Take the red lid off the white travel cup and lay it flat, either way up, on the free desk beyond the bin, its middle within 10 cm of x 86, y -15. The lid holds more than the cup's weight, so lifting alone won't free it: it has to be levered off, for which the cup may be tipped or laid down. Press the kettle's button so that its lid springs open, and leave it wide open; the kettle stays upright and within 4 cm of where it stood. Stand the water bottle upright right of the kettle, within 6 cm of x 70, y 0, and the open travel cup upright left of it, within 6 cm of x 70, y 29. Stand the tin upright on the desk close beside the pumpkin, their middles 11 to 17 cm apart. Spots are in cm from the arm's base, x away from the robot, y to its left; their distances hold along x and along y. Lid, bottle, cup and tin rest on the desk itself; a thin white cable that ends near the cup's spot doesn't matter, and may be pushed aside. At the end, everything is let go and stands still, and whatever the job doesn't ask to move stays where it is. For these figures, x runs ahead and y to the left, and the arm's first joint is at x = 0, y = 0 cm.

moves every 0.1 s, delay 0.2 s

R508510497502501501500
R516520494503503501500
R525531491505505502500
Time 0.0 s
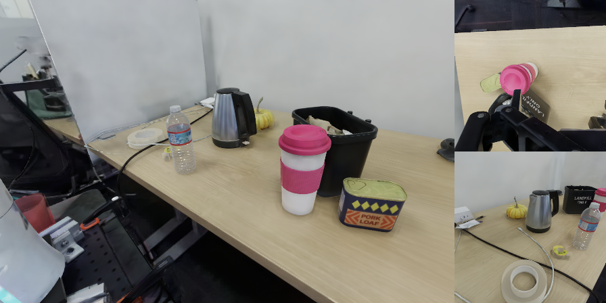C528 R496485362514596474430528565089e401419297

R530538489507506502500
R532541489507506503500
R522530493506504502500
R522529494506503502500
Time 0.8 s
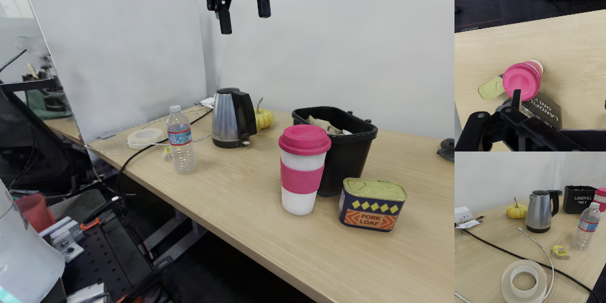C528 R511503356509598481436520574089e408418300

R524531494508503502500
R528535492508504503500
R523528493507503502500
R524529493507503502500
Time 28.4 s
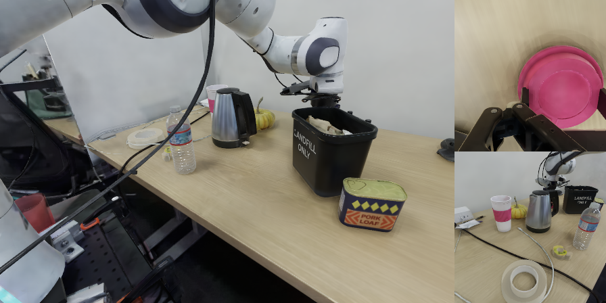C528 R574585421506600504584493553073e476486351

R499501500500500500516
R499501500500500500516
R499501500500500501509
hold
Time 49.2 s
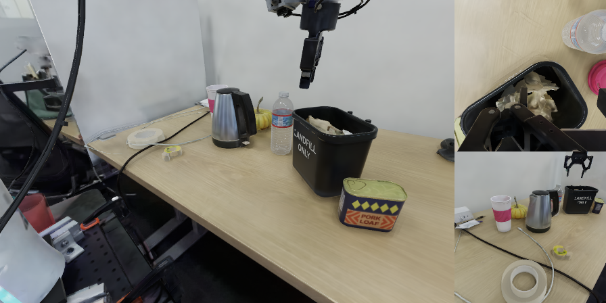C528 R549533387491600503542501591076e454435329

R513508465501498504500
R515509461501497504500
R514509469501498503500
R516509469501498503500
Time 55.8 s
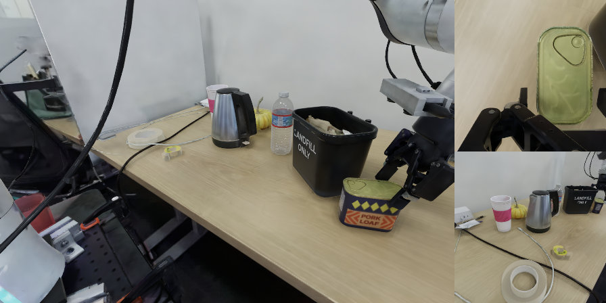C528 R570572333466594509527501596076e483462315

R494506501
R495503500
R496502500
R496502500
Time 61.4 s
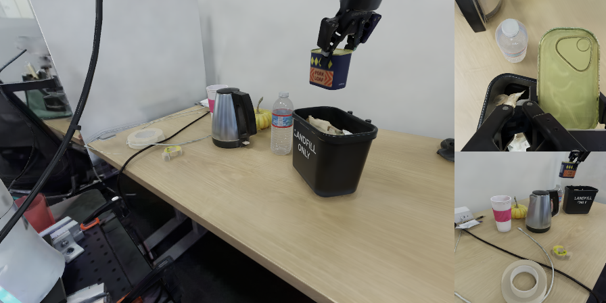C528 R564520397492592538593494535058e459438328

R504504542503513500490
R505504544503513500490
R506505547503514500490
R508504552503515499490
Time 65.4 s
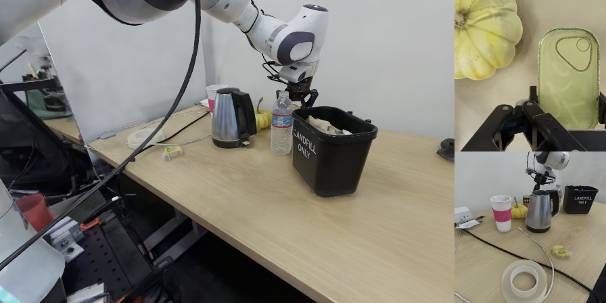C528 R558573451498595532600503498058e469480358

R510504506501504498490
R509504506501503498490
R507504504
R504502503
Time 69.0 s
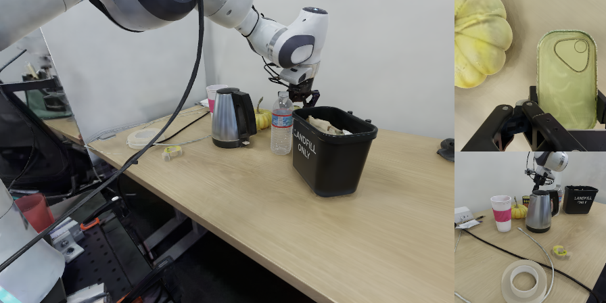C528 R561573453501594533600501495067e470483358

R499507499
R499507499
R500506499
R500505500
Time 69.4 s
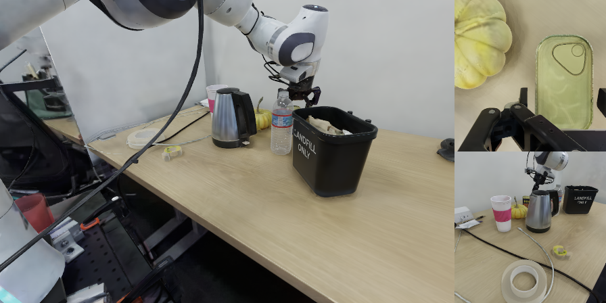C528 R561573453501594533600501495076e470482358

R501503501
R501503501
R502502502
R502488502
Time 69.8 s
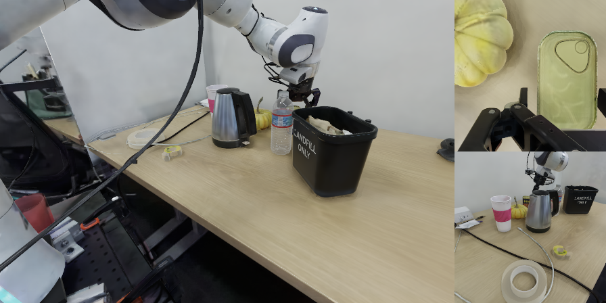C528 R560574452500594533600502495076e470482358

R502474502
R497454501
R491437498499499499500
R482438494493494497500
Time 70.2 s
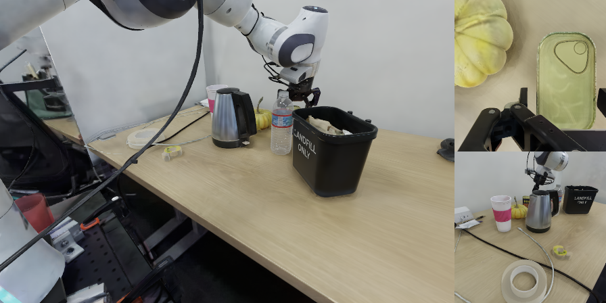C528 R561572453501594533600501495076e469481358

R475447489487490495500
R468460486482487493460
R464470485481486492460
R462475483480486492460
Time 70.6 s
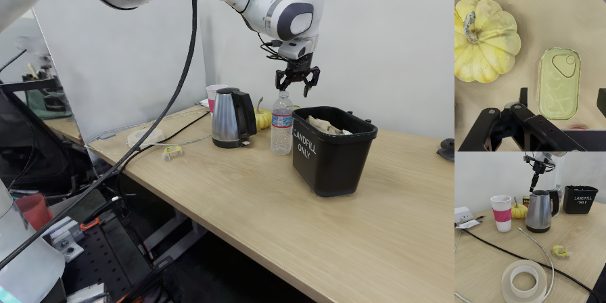C528 R557554453503596527600496504073e465472358

R461475482480485491460
R462474480480485491460
R462472479480484491460
R462472479481484491466
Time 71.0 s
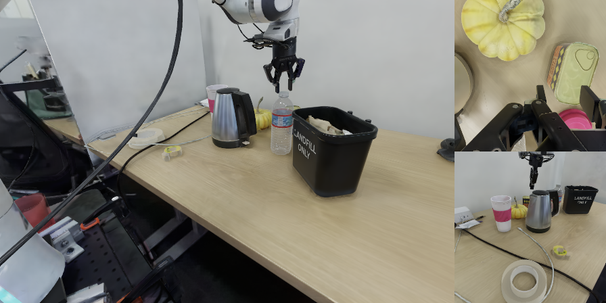C528 R547548452510599509597488521034e457464361

R462471479481484491476
R462472479481484491486
R461472479481484491500
R461472480481484491500
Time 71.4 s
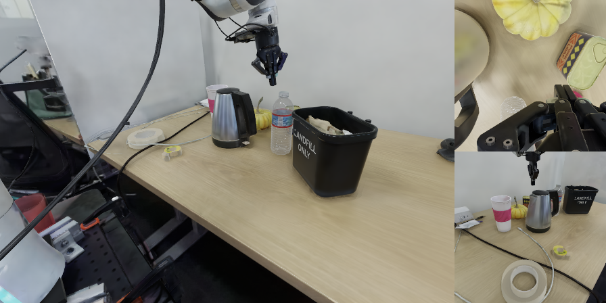C528 R537541449520598492591485539000e447456362

R462471480481484491500
R462472481481484491500
R463472481481483491500
R463474481481483491500
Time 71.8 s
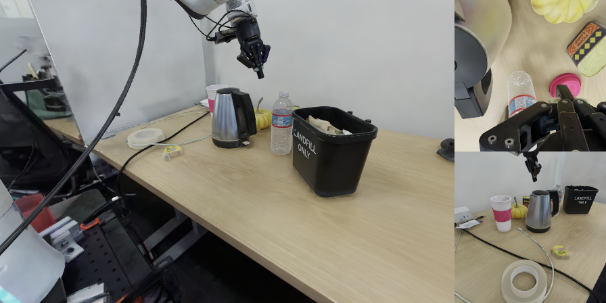C528 R527535446530593480583485554000e439451362

R462476481481483491500
R473483484487488494500
R475486485488489494500
R478488485489490494500
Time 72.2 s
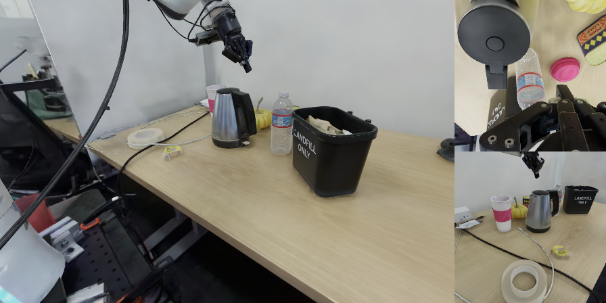C528 R517529444542585469572490569000e431446362

R479488486488490494500
R483490489491492496500
R484490491493493497500
R487491491494493497500
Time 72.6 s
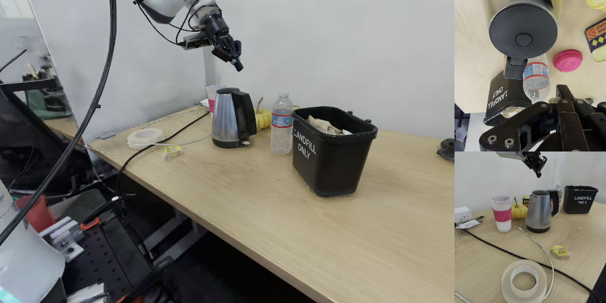C528 R509527441551578463564495577000e426443360

R489491491494494497500
R488491491494494497500
R488491492495494497500
R488491493495494497500
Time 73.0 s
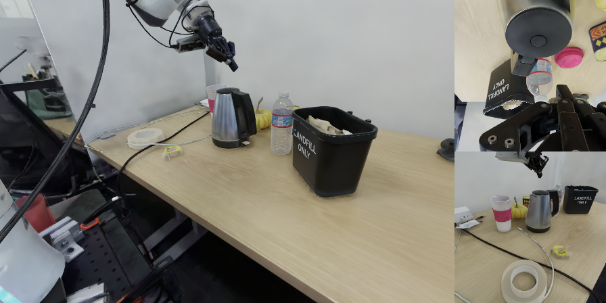C528 R506527440554575462560497580000e424442360

R488491493495495497500
R491492494496496498500
R494492495498497498500
R497492496499497499500
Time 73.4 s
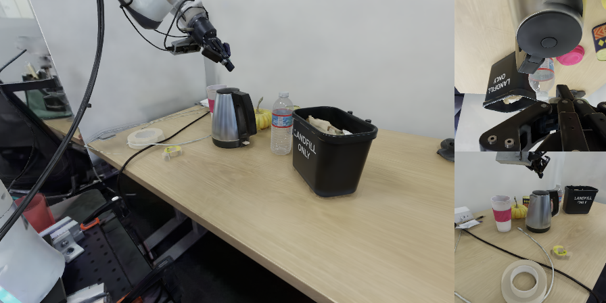C528 R503526439557572461557500582000e422441359

R498492496
R499492496
R499492497
R498494498
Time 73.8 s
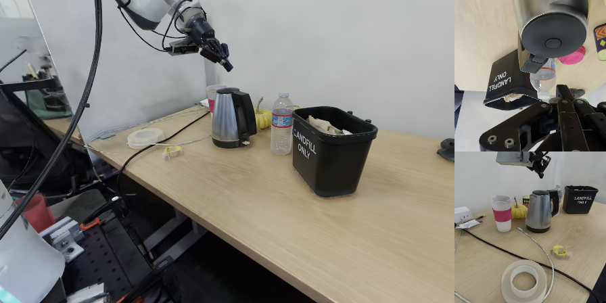C528 R503526438558571461556501583000e421440358

R498496499
R499499500
hold
R501502502
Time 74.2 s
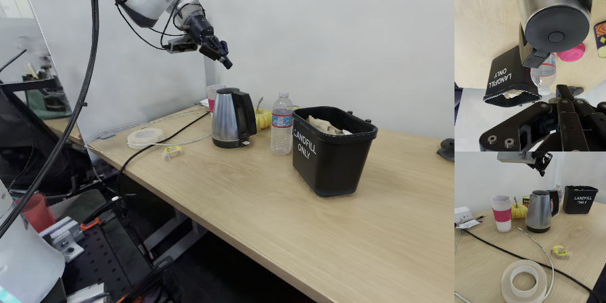C528 R502524438559571461555501584000e421439357

R501502503
R501501503
R501501503
R501501502
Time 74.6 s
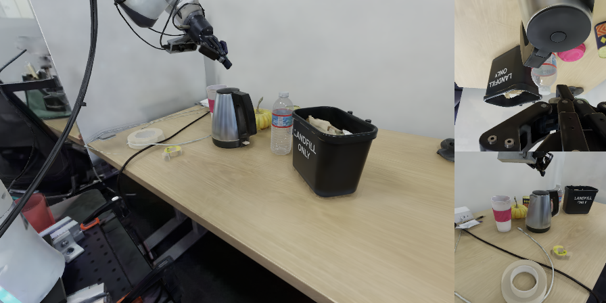C528 R502524437559571461554501584000e421439357

R501501502
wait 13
R500514501
R499529501500501499500
R499542500
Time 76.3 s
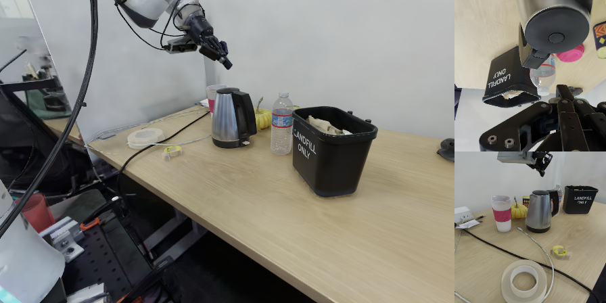C528 R502525438559571462554500584000e421439357

R498542499
R497536498
R497528497
R496522496
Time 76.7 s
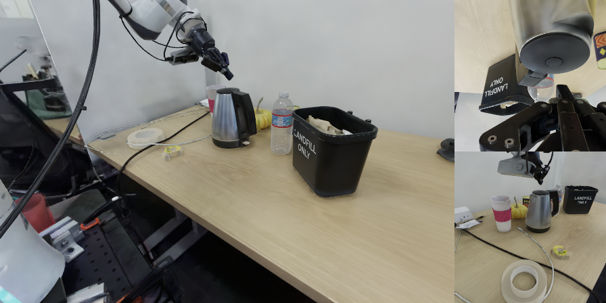C528 R503536439560570461554501584000e421443361

R496520496
R496520495
R496518495
R496518495
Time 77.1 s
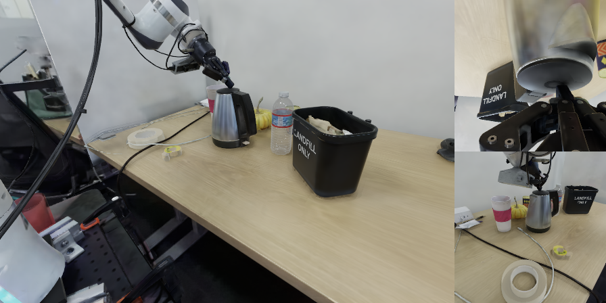C528 R503540439560570461554501584000e421445363

R495493495497501493500
R495467495492501486500
R494443495492502487500
R492424497495502491500
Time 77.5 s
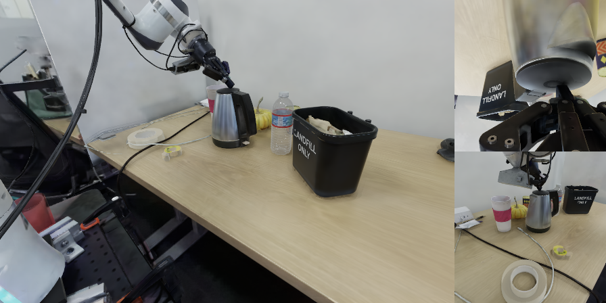C528 R503539439562568460553501585000e421445363

R494413498499502495540
R497408494499502498540
R490412496503501506540
R481420500507501514540
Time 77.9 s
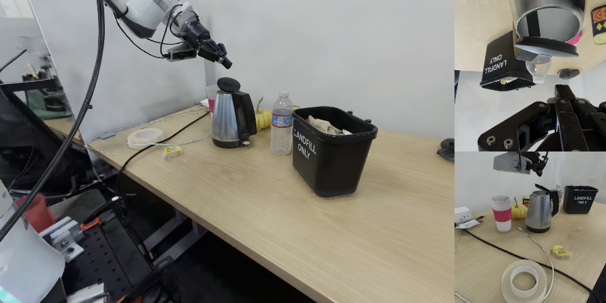C528 R502517441568560457554499584012e419442361

R472438505511501521540
R466452508513501525540
R470471507511501523540
R475485504508501518540
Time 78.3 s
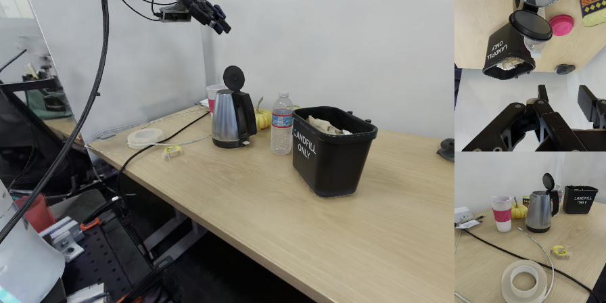C528 R498495444559572464554497584049e419437355

R479495502505501514531
R481499501504501512522
R481499500503500512513
R481497500504500512500
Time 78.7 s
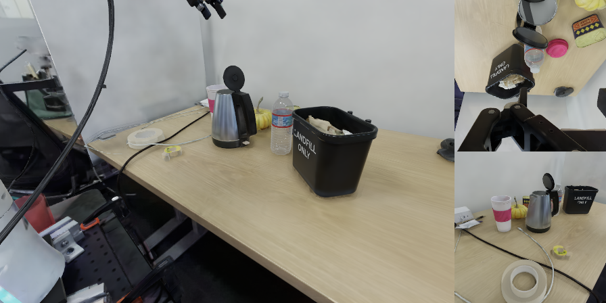C528 R495491446550581470554497584081e421436353

R483496499503500510500
R485496497502500508500
R487497496500500506500
R487499495500501506500
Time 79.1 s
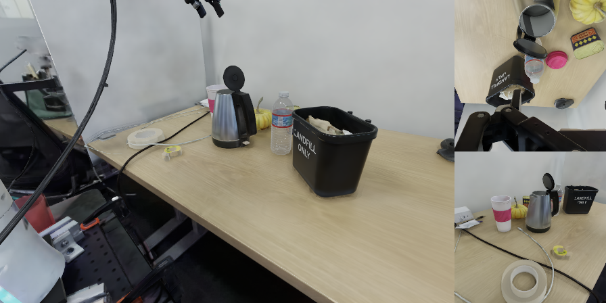C528 R493491448544586474554497584089e421435353

R488500494500501505500
R488500494499501505500
R491499494499500504500
R493498496
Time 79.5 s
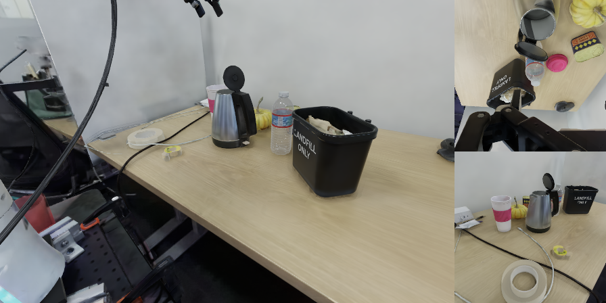C528 R492491448543587474555498584089e422435352

R497498498
R499499499
hold
hold
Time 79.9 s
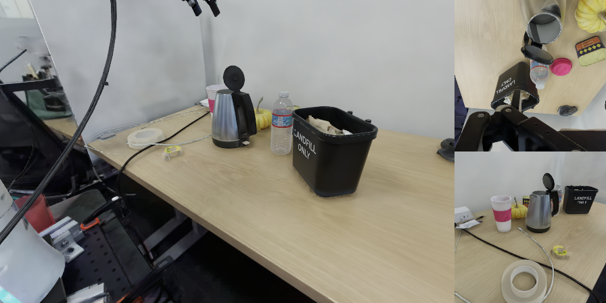C528 R489490446540588474555500584089e421435352

hold
hold
hold
hold
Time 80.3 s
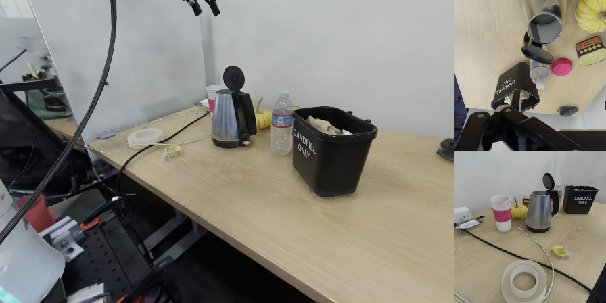C528 R489490446540588474555500584089e421435352

hold
hold
hold
hold
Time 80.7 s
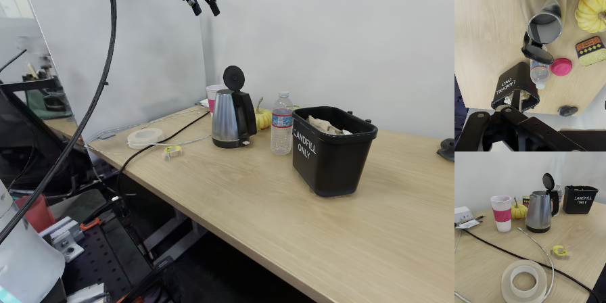C528 R489490446540588474555500584089e421435352

hold
hold
hold
hold
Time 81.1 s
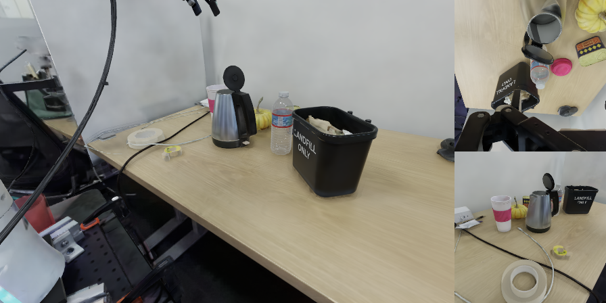C528 R489490446540588474555500584089e421435352

done
